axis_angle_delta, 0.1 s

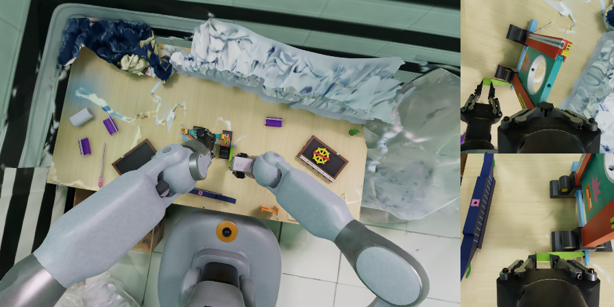R 487 23 42, -1 39 -92, 100 0 -1, 22. L 569 89 238, 40 -13 -91, 88 34 33, 0. Camera 473 15 987, 6 2 -100, 15 -99 -1

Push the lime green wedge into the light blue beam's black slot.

right position: 0.4 0.0 0.0; rotation: -0.09 -0.40 0.91 0.3; gripper: 0.0
left position: -0.3 0.0 -0.5; rotation: -0.08 1.00 0.01 0.8
